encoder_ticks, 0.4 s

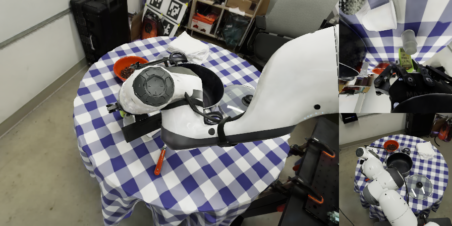R joints 38 60 -20 -76 -25 156 71, 786 291 77, 55 -18 -82, 32 95 1, 40. Camera 456 516 573, 32 -50 -80, -75 -65 11
2475,2729,1825,1189,1767,3826,2860,40

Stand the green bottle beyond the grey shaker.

2466,2737,1833,1214,1779,3818,2860,0
